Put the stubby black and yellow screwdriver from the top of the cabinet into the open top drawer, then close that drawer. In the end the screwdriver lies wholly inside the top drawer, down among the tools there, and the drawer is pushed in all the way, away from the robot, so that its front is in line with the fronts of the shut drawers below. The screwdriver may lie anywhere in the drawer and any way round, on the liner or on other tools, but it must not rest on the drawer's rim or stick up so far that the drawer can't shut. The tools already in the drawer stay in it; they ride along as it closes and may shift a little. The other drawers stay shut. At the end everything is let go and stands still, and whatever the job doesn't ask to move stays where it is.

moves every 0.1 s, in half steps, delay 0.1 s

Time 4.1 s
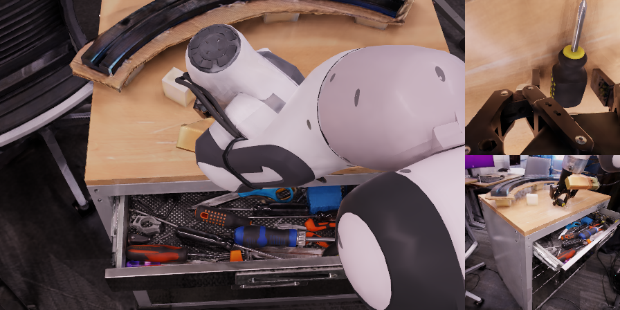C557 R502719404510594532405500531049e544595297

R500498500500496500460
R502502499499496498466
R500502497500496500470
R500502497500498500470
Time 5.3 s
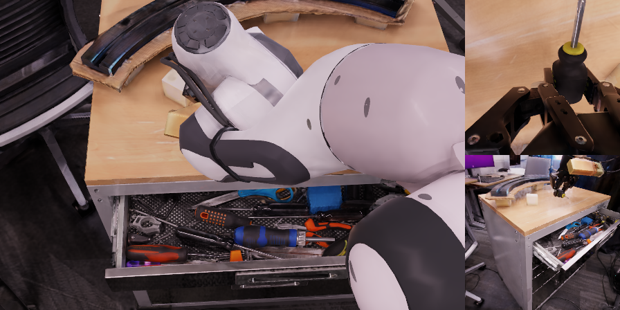C557 R497705403508593535404499527030e544591290

R511494476494504499490
R508490481
R506488488
R502488493
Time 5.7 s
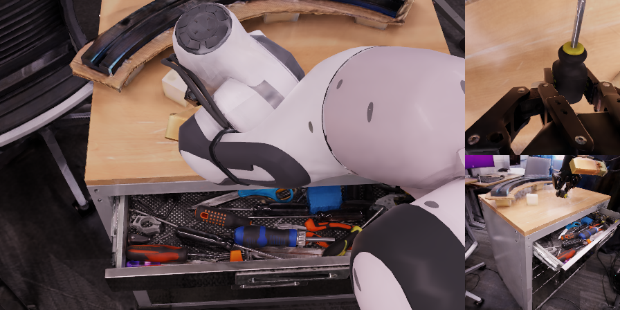C557 R498705400509594533404500528030e544590288

R502492496
hold
hold
R500504503
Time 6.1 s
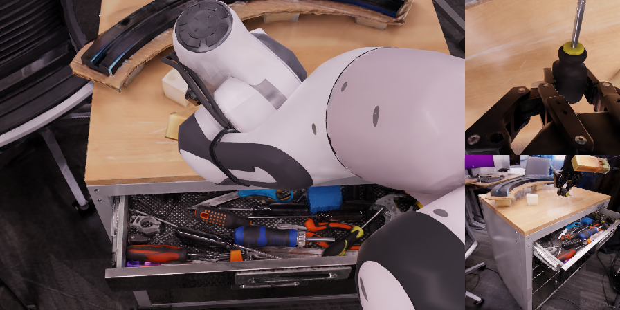C557 R499704399510594533404500529030e545589287

R498504504
R497504505
R497504505
R497502505
R497504505
R497504505
R497502505
R497502505
R497502505
R497502505
R497502505
R497500505
R497500503
hold
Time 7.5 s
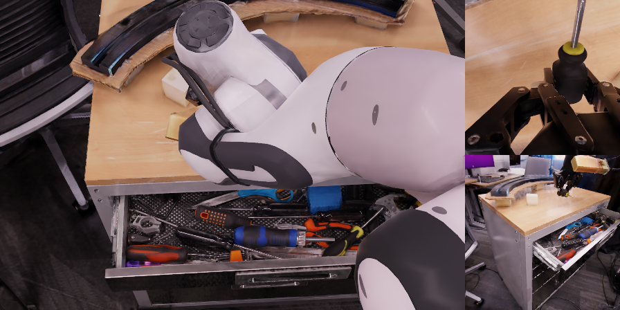C557 R499704399509594532404500529030e545589287

R484500480500494500490
R470502460500490500490
R447504425500482500490
R433506395502478499490
